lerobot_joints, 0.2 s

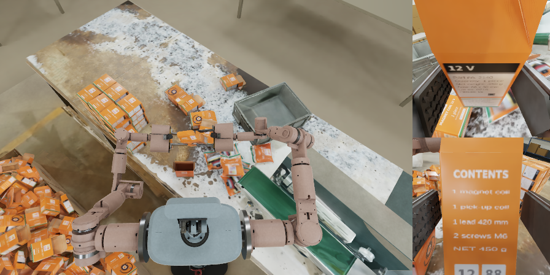R joints 7 87 -57 -60 65 -53 33, 503 -17 261, 8 98 -18, 98 -4 21, 67. L joints -124 -97 93 -75 -78 88 82, 514 58 226, -2 -99 -11, -98 4 -21, 46. Camera -104 -18 1376, 48 -3 -88, -3 -100 2
{"right_j1.pos": 6.9, "right_j2.pos": 86.9, "right_j3.pos": -57.4, "right_j4.pos": -60.1, "right_j5.pos": 64.9, "right_j6.pos": -53.3, "right_j7.pos": 32.8, "right_grip.pos": 82, "left_j1.pos": -124.3, "left_j2.pos": -96.9, "left_j3.pos": 93.2, "left_j4.pos": -74.8, "left_j5.pos": -78.2, "left_j6.pos": 88.1, "left_j7.pos": 82.5, "left_grip.pos": 57}

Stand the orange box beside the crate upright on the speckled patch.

{"right_j1.pos": 7.6, "right_j2.pos": 85.2, "right_j3.pos": -58.0, "right_j4.pos": -61.0, "right_j5.pos": 64.3, "right_j6.pos": -54.5, "right_j7.pos": 32.9, "right_grip.pos": 92, "left_j1.pos": -124.3, "left_j2.pos": -96.9, "left_j3.pos": 93.2, "left_j4.pos": -74.8, "left_j5.pos": -78.2, "left_j6.pos": 88.1, "left_j7.pos": 82.5, "left_grip.pos": 53}
